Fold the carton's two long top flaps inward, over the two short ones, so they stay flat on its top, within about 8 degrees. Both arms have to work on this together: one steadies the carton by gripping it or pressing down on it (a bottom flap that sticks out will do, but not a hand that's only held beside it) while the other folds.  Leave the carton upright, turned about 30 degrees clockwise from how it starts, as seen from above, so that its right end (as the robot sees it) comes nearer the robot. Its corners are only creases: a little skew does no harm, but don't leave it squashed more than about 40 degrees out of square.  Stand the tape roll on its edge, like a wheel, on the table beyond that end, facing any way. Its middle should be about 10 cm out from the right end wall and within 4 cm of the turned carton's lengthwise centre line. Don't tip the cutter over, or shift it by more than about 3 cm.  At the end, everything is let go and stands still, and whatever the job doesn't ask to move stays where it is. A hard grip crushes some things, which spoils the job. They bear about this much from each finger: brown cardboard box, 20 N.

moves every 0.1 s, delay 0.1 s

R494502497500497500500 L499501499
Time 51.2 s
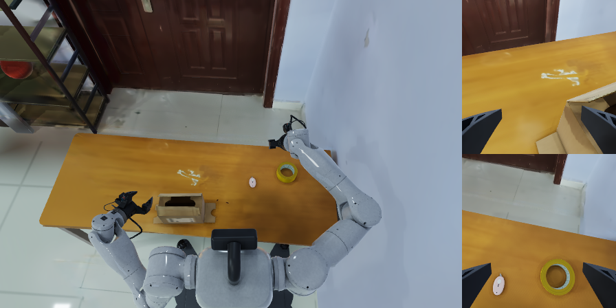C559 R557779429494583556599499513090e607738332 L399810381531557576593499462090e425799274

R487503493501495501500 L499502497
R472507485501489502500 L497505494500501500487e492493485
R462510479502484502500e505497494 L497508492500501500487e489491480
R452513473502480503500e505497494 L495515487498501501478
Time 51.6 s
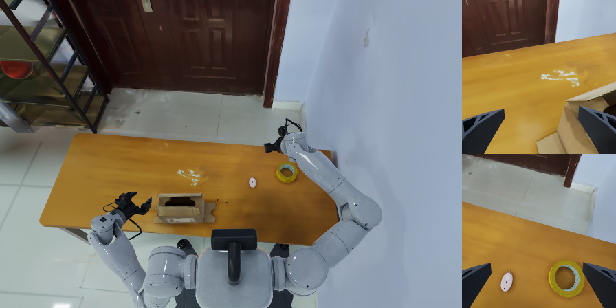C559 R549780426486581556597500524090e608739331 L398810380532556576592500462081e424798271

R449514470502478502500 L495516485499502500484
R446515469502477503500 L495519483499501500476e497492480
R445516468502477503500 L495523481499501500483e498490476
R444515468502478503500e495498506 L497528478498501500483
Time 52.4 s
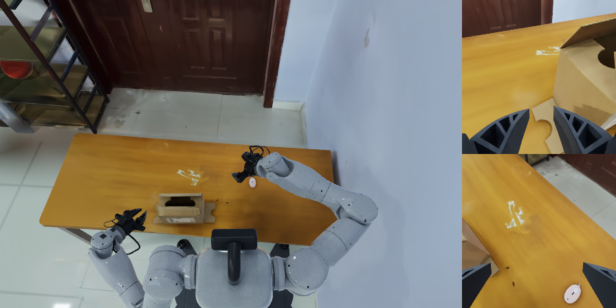C559 R506791402447575540563503578090e605740334 L396827367534557575591501459032e426794259

R444516467501477503500e478499520 L502527483498501500492
R445515468502477503500e475497522 L501522486499500500490
R447516470503478502500 L502520488500500499494
R448516470502479502500 L502518489500500499493
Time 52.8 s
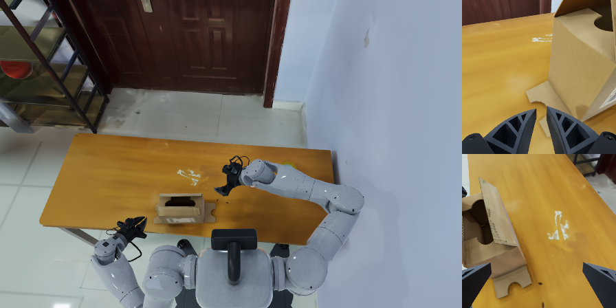C559 R483797389433570522534502594090e596740342 L396836362534557575591501458019e427793254

R450514471501479503500 L501515491
R459512477501483502500 L501512493499500500495e499496493
R468510483501487501500 L501510494e498496493
R478507488501491501500 L501507495
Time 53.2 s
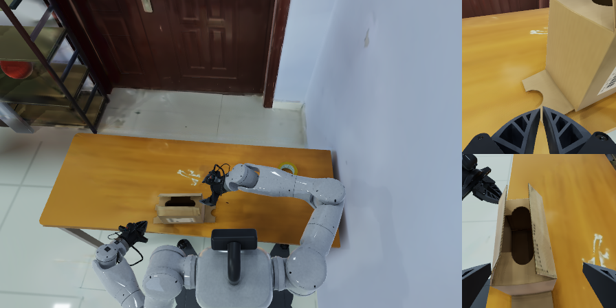C559 R466801380427568506510501600090e585742349 L396841359534557575591500458013e428792253

R484506491501494501500 L500505497
R492504496500497500500 L500502499
R497502498
hold
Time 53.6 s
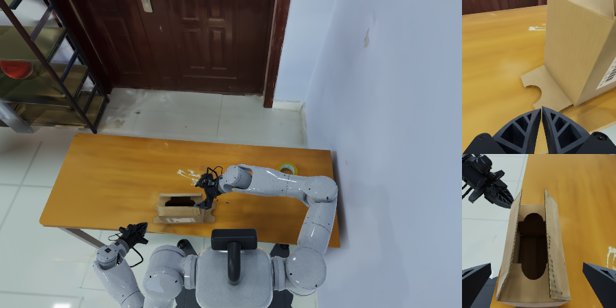C559 R459803376426567500500500600090e580743351 L396843358534558574591500458011e428792252

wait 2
R498502500 L503504503
R496503500 L506506507
R491506499 L512512515
R486508498 L517517522
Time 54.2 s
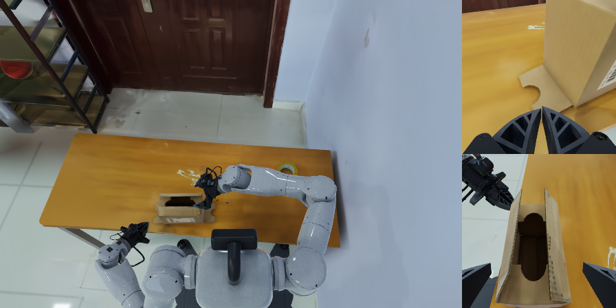C559 R458804376426567500500500600090e578743352 L398845360534558574591500458011e428793253

R483510497 L518520521
R482510497 L515519518
R484509498 L509518512
R487507498 L506517509
